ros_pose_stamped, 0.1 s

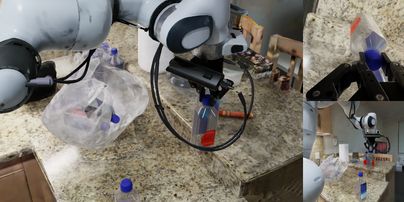R 640 38 306, 17 11 -98, -38 93 4, 31. Camera 60 -622 886, 43 71 -56, 86 -52 0
pose: {position: {x: 0.6401, y: 0.0382, z: 0.3061}, orientation: {x: -0.190, y: 0.976, z: 0.038, w: 0.095}}
gripper: {position: 0.0305}

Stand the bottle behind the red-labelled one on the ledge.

pose: {position: {x: 0.6682, y: 0.0392, z: 0.3221}, orientation: {x: -0.057, y: 0.993, z: 0.021, w: 0.101}}
gripper: {position: 0.0002}
